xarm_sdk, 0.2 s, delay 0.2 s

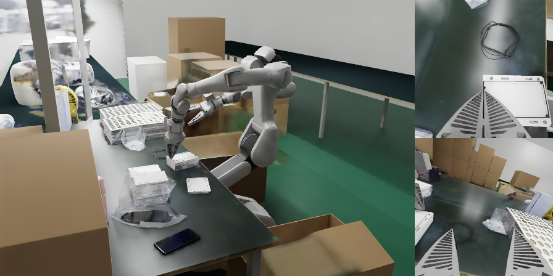R 361 -271 185, 93 -3 -36, 9 -94 32, 119. L 526 -4 65, 8 -33 -94, -97 -25 0, 0. Camera 955 1751 825, -32 -88 -34, -94 34 0
right.set_servo_cartesian([360.6, -271.5, 184.7, 139.0, -61.2, 42.7])
right.set_gripper_position(842)
left.set_servo_cartesian([526.2, -4.2, 65.0, -180.0, -19.8, -75.8])
left.set_gripper_position(0)

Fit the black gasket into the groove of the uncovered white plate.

left.set_servo_cartesian([525.2, -3.7, 63.0, -180.0, -19.8, -76.7])
